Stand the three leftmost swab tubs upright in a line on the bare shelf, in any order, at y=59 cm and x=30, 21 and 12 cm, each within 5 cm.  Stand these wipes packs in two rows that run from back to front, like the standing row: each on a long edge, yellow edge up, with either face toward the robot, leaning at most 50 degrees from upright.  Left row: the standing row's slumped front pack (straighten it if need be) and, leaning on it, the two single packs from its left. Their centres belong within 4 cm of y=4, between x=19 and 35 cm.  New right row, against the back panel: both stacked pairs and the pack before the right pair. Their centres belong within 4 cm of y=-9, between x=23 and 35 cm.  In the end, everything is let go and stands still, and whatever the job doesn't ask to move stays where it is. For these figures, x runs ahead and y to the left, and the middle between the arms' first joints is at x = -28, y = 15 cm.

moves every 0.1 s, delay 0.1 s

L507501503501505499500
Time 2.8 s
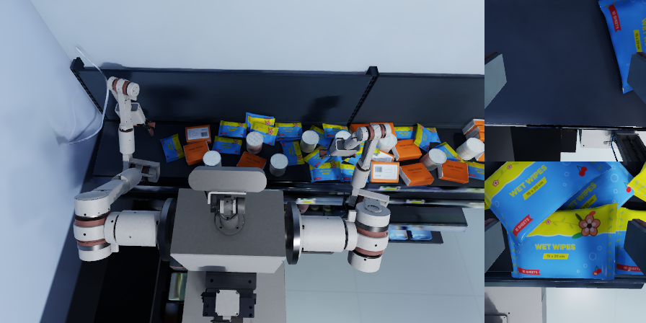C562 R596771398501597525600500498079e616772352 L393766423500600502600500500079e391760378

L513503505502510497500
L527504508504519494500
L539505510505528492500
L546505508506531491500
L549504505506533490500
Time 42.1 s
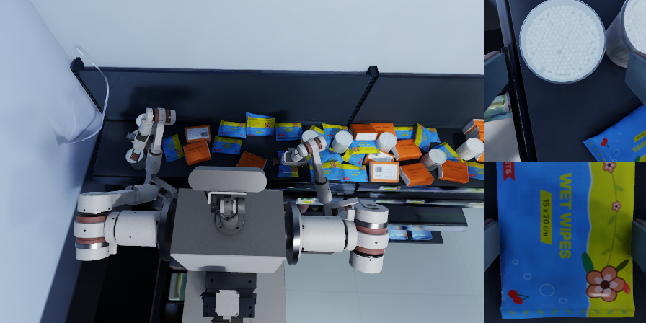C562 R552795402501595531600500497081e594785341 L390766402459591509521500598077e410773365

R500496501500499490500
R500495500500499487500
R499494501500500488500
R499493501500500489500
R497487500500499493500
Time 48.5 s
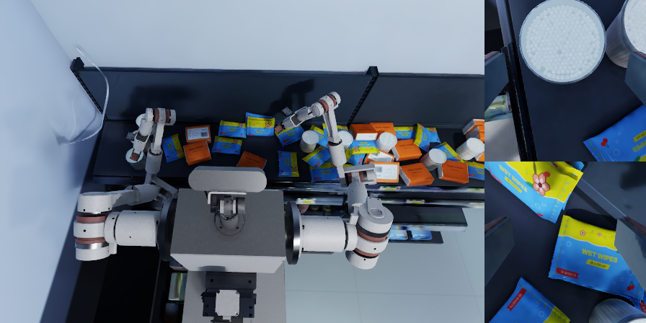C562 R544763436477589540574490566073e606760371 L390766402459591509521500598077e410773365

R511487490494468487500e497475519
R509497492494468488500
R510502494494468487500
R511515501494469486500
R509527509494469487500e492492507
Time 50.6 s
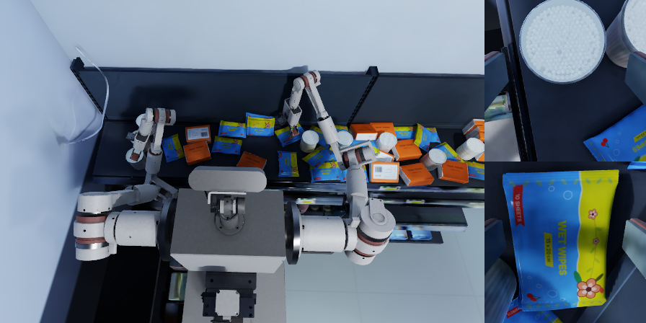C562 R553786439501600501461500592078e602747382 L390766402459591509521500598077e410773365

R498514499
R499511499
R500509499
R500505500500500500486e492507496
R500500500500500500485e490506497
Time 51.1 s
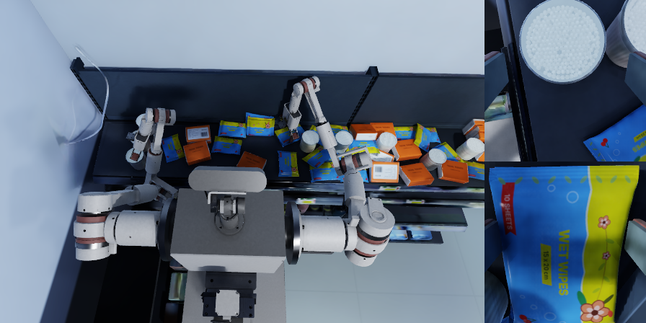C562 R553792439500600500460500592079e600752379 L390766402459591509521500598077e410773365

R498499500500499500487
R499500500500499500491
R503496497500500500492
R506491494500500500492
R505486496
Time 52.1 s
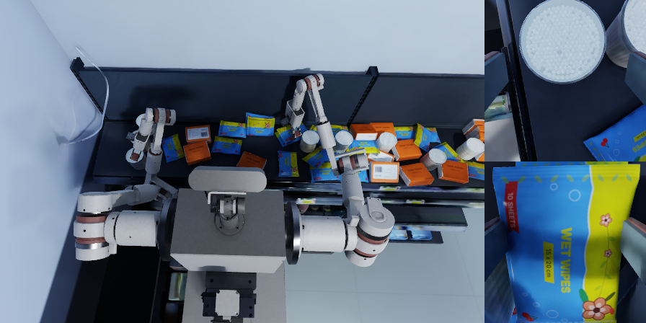C562 R555786438500600500460500592073e597753379 L390766402459591509521500598077e410773365

hold
R500492500
R500483500
R500467500
R499453500
R484463491501505501490e475489508
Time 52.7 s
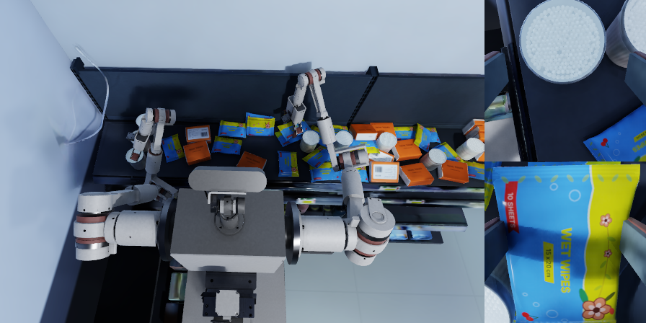C562 R556776437501600499460501591073e594749381 L390766402459591509521500598077e410773365

R470477481501510501490e463502500
R456495472500513501490
R450508470500516500490
R451524477499515500490
R455536487500514501490
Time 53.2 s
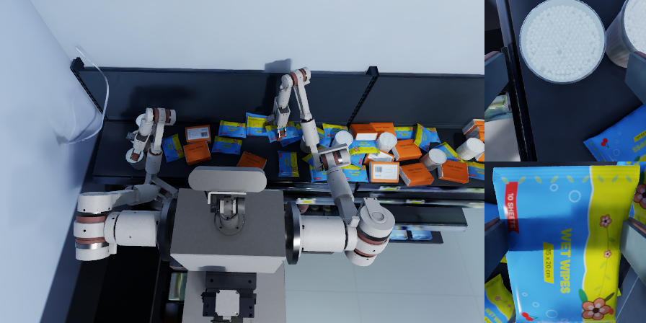C562 R536770426500600500483500599072e577750380 L390766402459591509521500598077e410773365

R462542495500512500490
R468543500499510500490
R480536500499506500514
R490529499499502500507
R496520499
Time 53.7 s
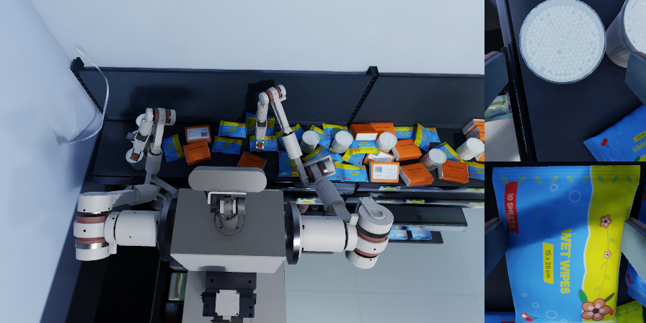C562 R519790425500600500502500600075e566759372 L390766402459591509521500598077e410773365

R500513499
R501510500
R500509500
R500506500
hold
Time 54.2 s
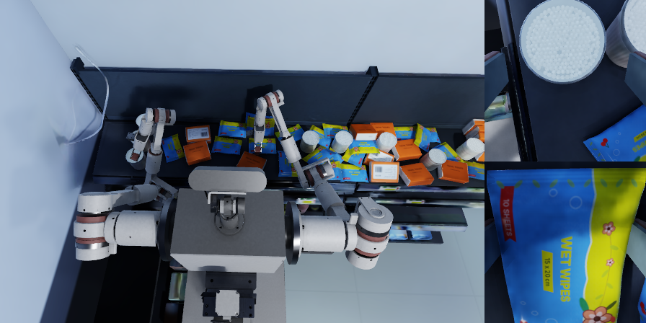C562 R518796425499600500502500600079e566762369 L390766402459591509521500598077e410773365

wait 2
R500499500504500500500
R500498500508500500500
R500497500510500500500
R501496500512500500500
R501495499512500500500
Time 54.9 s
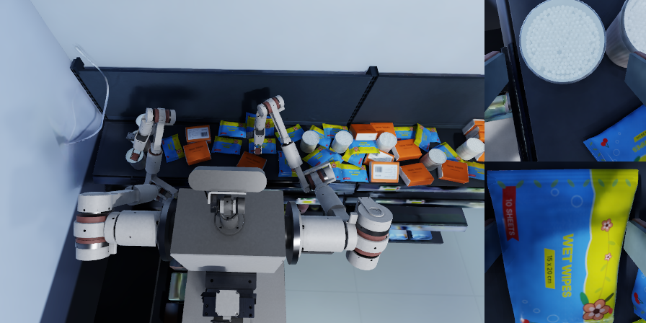C562 R518795426500599513502487599079e567766366 L390766402459591509521500598077e410773365

R500494499511500500500
R500488498506500500500
R500482497
R500481499498500500500e499487514
R500483500495500500500e498484516
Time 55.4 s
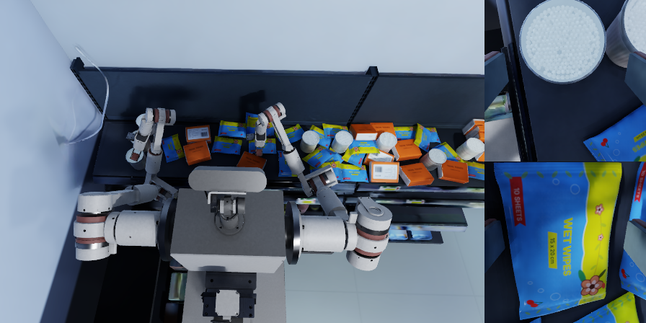C562 R519789425501597524502476597079e570768364 L390766402459591509521500598077e410773365

R500491502
R499498502
hold
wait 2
R508497498499498499500
R515495496498495498500
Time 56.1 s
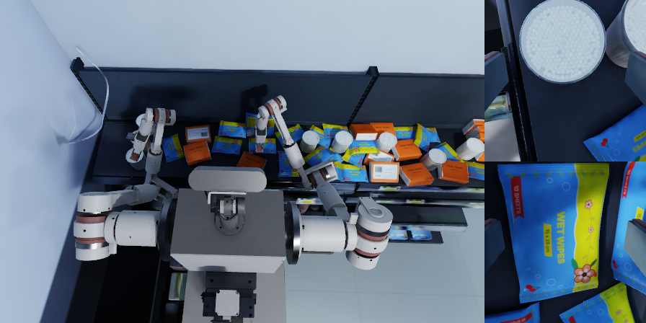C562 R519786425501598520502480598079e571764369 L390766402459591509521500598077e410773365

R531492498497489495500
R546490499495484493500
R553492512494483493500
R554496524493483492500
R547500531494486493500
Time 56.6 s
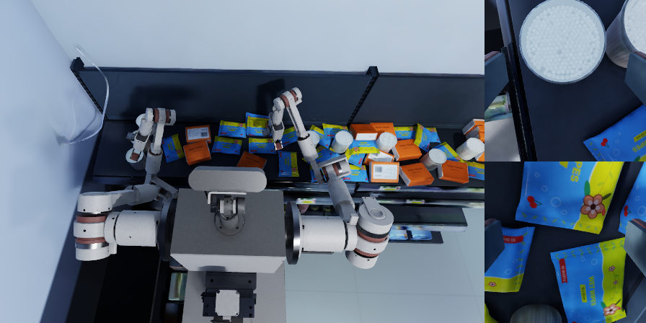C562 R540782426506599511473491596079e583760374 L390766402459591509521500598077e410773365

R540503535496488494500
R528503525497492496500e509491507
R518502516498496498500e500497502
R506501507
hold
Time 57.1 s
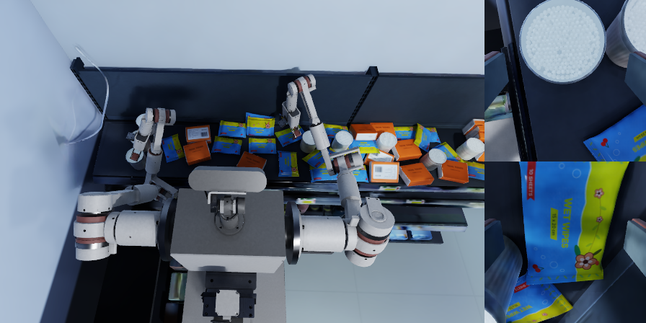C562 R556783438513599506456500590079e592753379 L390766402459591509521500598077e410773365

hold
hold
R499507500500503500500
R497515501500505500500
R498519501500504500500
R500521500499503500500
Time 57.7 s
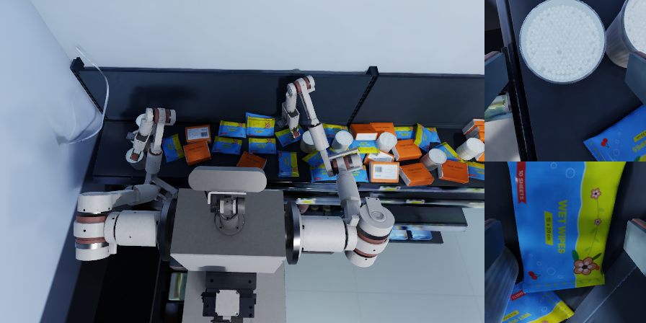C562 R556787439513599506461500592079e591755378 L390766402459591509521500598077e410773365

R501518500e493511491
R501514500e493511491
R500512499
R501510499
R501504500500501500485
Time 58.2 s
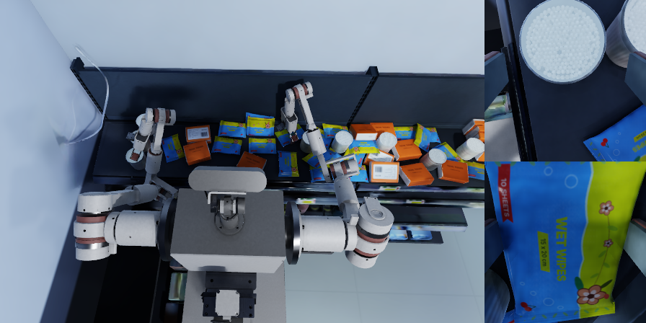C562 R556795439513599505462500592079e589759375 L390766402459591509521500598077e410773365

R500499500500500500485
R500498500500500500488
R500500500500500499491e495502498
R499494500500500500492e493500500
R498487499500500501492
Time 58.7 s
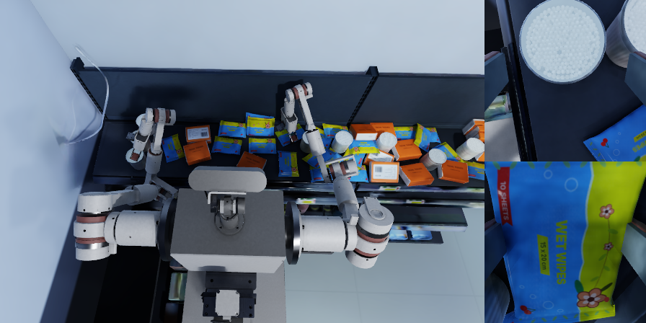C562 R557795439513599505463500593073e588759374 L390766402459591509521500598077e410773365

R499485500
R500485501
R500491501
R500498500
hold
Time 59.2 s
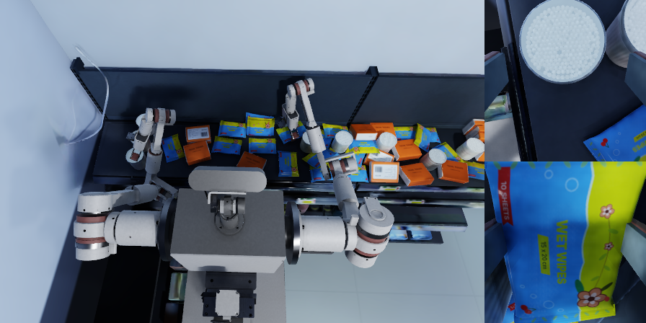C562 R557789439513599505463500593073e588757376 L390766402459591509521500598077e410773365

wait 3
R499490502505502501490
R499480504509504501490
R500461508518507503490
R500445512526510505490
R500458513531513507490
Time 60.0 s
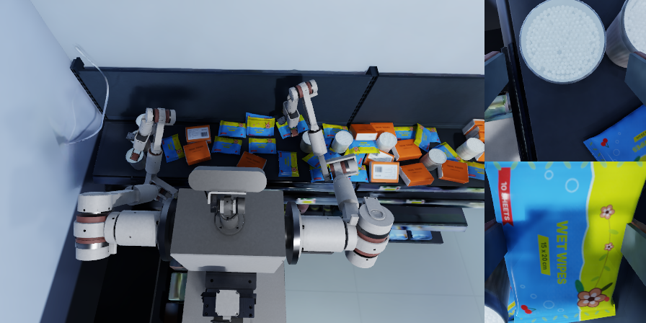C562 R555776442511596525471479593072e589760373 L390766402459591509521500598077e410773365

R499474514534514507490e505534469
R500506512533513507490e511550447
R500531511532513507490
R500540505524509504490
R497540502516504501490
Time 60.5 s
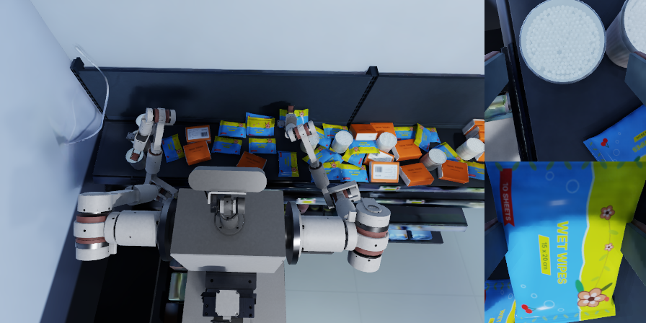C562 R555774451515565575499425566072e594778352 L390766402459591509521500598077e410773365

R497532501508502500514
R498525500501500500507
R499514503500500500505
R500509502
R500504501
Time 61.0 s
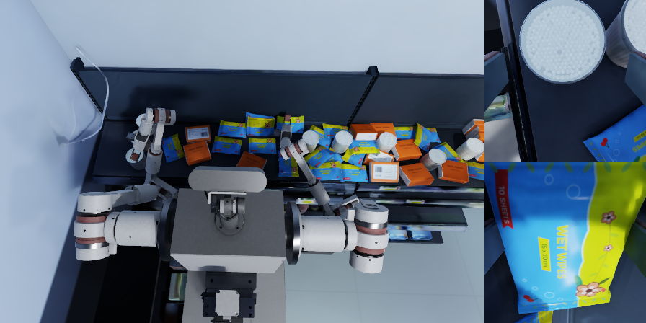C562 R554785453516555582501417556079e598786338 L390766402459591509521500598077e410773365

hold
hold
hold
R495499499503500500500
R491496498506500500500
R486498497504500500500
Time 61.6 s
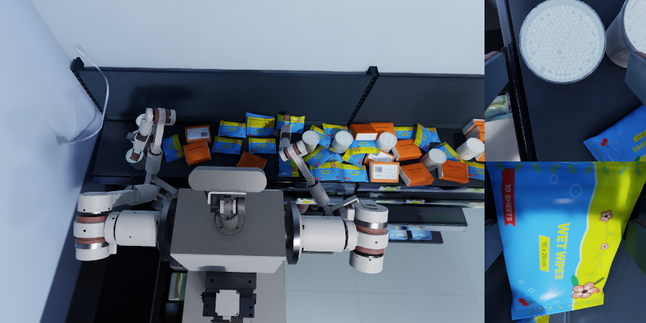C562 R554784453517552584501415553080e598786338 L390766402459591509521500598077e410773365

R483501498
R485500494501500501500
R488498489
R504498492502499500500
R518497496504499500500
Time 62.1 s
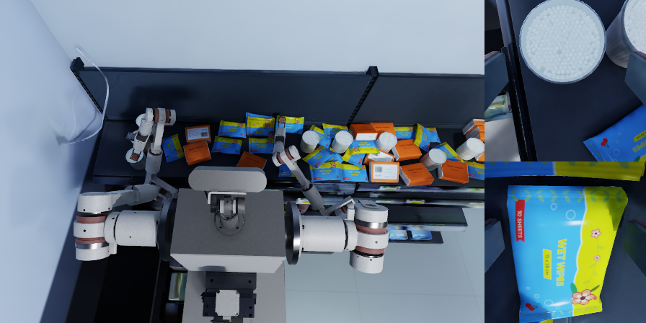C562 R548784450517549586500413550079e596787336 L390766402459591509521500598077e410773365

R522499499503500500500
R521499503503501500500
R512499507
R503501510
R501500511
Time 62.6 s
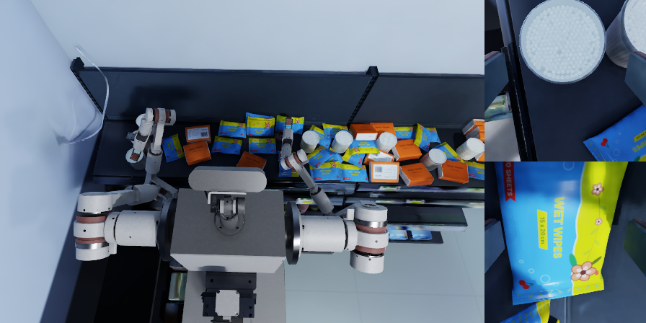C562 R556783451517545588501411545079e603788332 L390766402459591509521500598077e410773365

R500500509
R500498500496500500500
R500495492493500500500
R500490488490500500500
R499486486488500500500
